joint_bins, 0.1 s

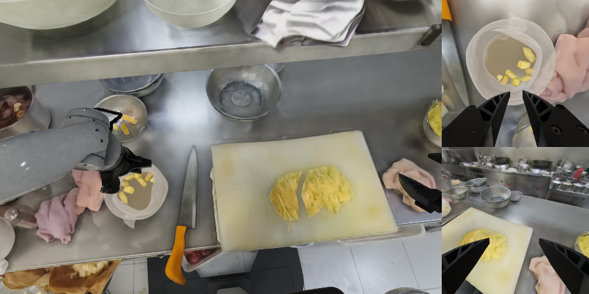R joints 11 56 -7 -129 55 31 49, 259 -411 227, 75 32 -58, 40 -92 1, 89. L joints 143 38 -122 -113 32 -36 -38, 392 239 80, 15 -3 -99, 17 99 0, 33. Camera 110 29 773, 42 -5 -91, -12 -99 0

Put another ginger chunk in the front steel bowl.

128 128 128 128 128 128 128 253 136 131 127 132 132 132 132 94
